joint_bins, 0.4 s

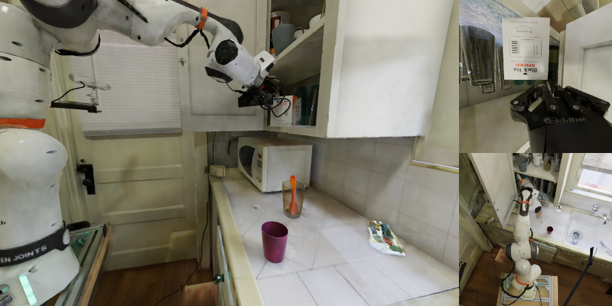R joints 40 7 -38 -101 102 155 -105, 777 81 504, 87 44 -22, -45 89 0, 13. Camera 260 -535 384, 44 88 -18, 90 -44 -1

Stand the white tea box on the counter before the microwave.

130 138 123 142 11 121 241 43
